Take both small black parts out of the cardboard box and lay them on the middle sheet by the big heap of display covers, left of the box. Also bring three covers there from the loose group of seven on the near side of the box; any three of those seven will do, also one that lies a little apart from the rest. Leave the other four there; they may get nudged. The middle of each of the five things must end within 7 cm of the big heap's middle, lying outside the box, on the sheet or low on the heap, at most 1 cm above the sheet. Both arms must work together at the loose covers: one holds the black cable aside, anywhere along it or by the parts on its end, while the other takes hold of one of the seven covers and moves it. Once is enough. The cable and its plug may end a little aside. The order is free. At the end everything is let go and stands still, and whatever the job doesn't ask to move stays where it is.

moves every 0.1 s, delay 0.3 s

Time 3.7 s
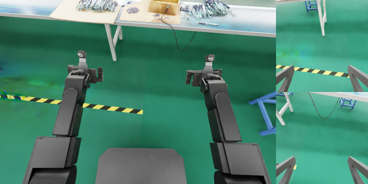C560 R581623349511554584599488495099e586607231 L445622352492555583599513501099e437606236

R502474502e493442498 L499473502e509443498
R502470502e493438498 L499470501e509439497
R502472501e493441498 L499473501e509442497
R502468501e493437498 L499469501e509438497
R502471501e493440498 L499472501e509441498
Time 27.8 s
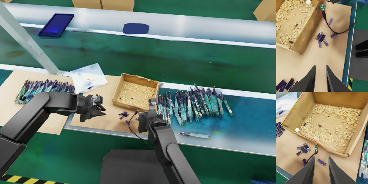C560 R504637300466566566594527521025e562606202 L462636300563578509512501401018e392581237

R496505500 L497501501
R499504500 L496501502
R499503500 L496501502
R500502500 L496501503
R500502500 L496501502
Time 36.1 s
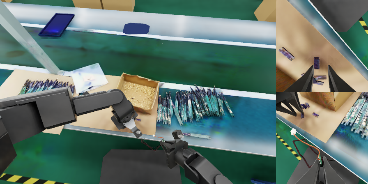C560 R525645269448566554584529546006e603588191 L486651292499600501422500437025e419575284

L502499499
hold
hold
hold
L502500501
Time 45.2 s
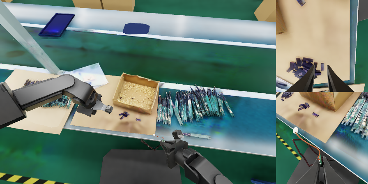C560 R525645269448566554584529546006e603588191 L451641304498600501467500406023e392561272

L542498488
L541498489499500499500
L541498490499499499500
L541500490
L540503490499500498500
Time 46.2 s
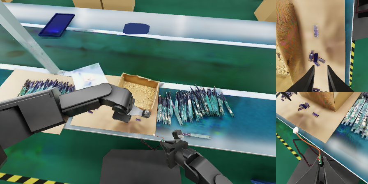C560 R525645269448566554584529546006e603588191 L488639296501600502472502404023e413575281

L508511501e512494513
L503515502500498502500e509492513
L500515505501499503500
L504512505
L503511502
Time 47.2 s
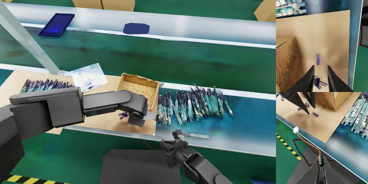C560 R525645269448566554584529546006e603588191 L501648294501600502473502404023e426576287

L498506504
L498504503
L499503503
L499502502
L499502502
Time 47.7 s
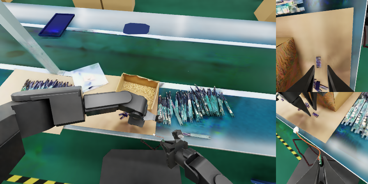C560 R525645269448566554584529546006e603588191 L501649295501600502474502404023e426576288

L499502502
hold
hold
hold
hold
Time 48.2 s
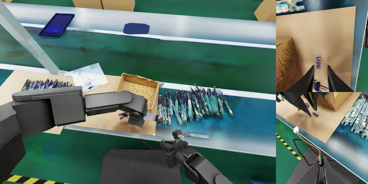C560 R525645269448566554584529546006e603588191 L500650296500600502474502403023e427576288

L499501502
L499504503
L499505503
L499505502
L500504500
L499504499
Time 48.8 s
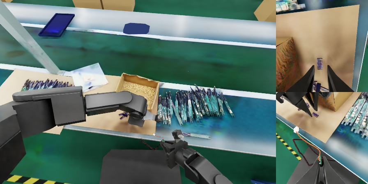C560 R525645269448566554584529546006e603588191 L500651296500600502474502403023e427576288

L500503499e502497504
L500503499e502496504
hold
hold
hold
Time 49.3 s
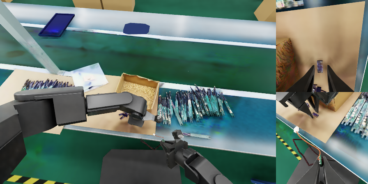C560 R525645269448566554584529546006e603588191 L500653296500600502474502404023e428576289

hold
hold
hold
L500500500
hold
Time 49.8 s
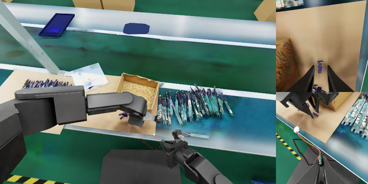C560 R525645269448566554584529546006e603588191 L500653297500600502474502404023e428575289

L500501500
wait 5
L499500500500500500495
L499500500500500500495
L500500500500500500495
L499500500500500501495
L499500501500500501495
L500499501500500500495
L499499502501500500495
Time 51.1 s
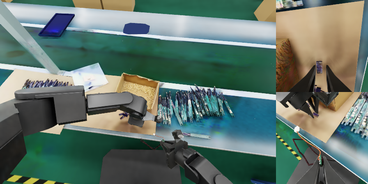C560 R525645269448566554584529546006e603588191 L500653296500600501474501404017e428575289

L499500502501499500495
L499499502
hold
hold
L499490500
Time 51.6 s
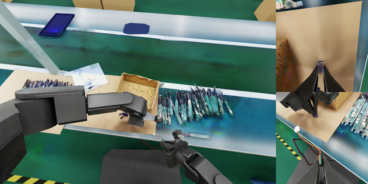C560 R525645269448566554584529546006e603588191 L500653296500600501474501403008e428575290

L499481500
L493472500500496498500
L483468501500491497500
L470475500500487496500
L467482499501485496500
L477488496500490497500e472488491
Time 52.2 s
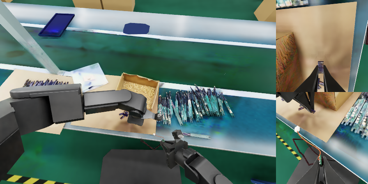C560 R525645269448566554584529546006e603588191 L498647297499600501479501402008e425573289

L479492491498490496500e475488491
L473491495499488497500
L476490499500490498500
L473493501500489498500
L475495499499486496500
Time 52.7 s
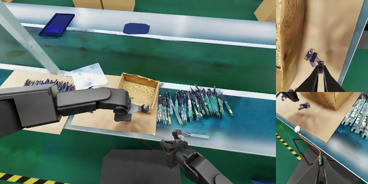C560 R525645269448566554584529546006e603588191 L484641298502600502502502400008e409568284

L481496497499490497500
L474499502499489499500
L474499505499486497500
L478500503500489498500
L471504506499488499500
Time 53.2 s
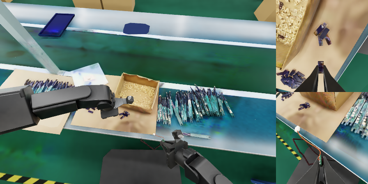C560 R525645269448566554584529546006e603588191 L470639302503600504524503403008e398563277

L472507509499486498500
L474506509500488499500
L471507508499487500500
L475508507498487499500
L477508507499489499500
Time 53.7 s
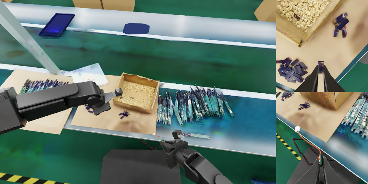C560 R525645269448566554584529546006e603588191 L459640307507600506543502410008e391561272

L481512504499492500500
L487514500499495500500
L493515498499497500500
L495512498
L496509498499498500500
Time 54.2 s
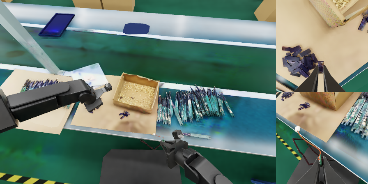C560 R525645269448566554584529546006e603588191 L450644311508599507557501418008e388559269

L499509497
L502510496
L503510496
L503510496
L502507496
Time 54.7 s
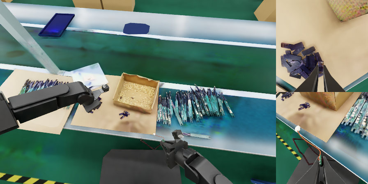C560 R525645269448566554584529546006e603588191 L447648312507599507561501420008e388560268

L502505495
L502503495
L503503495
L502503495
L503502496
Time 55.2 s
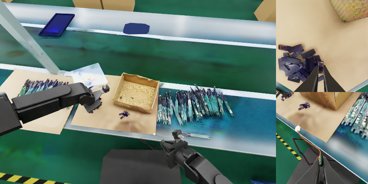C560 R525645269448566554584529546006e603588191 L447650313507599508561502421008e389562268

L502501498
hold
hold
hold
hold
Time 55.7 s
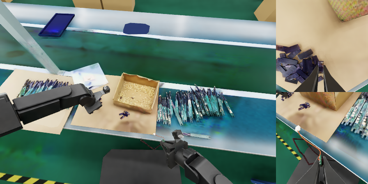C560 R525645269448566554584529546006e603588191 L447651312507599507561501421008e390562268

L500499500500500500513
L500500500500500500513
L500499500500500500509
hold
hold
hold
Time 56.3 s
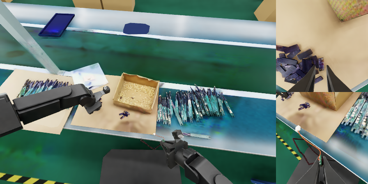C560 R525645269448566554584529546006e603588191 L447651312507599507561501421020e390562268

L501490500
L502480500
L520471495
L533467489500498499500
L544473487
L547481487501501496500
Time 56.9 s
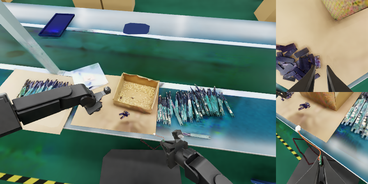C560 R525645269448566554584529546006e603588191 L448648309506600505560501420020e390562268

L544488486500500498500
L529492488
L530496488500500498500
L530498488500499500500
L537499484498500499500
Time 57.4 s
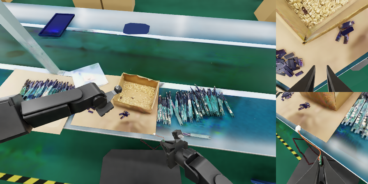C560 R525645269448566554584529546006e603588191 L464640304505600505564501423020e394567270

L530498488
L515506494
L505513498e506501506
L501517498e506500506
L500515499
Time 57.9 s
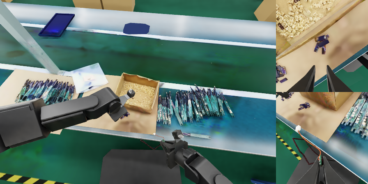C560 R525645269448566554584529546006e603588191 L477640299505600504564500424020e403574272

L502508505
L500505504500498501500
L499506502
L499507502
L499508503e502497506
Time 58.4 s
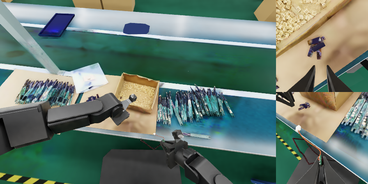C560 R525645269448566554584529546006e603588191 L479646297505600504564500424020e405575273

L499509502e502497506
L498506501
L498500506
L499499505
L499499506
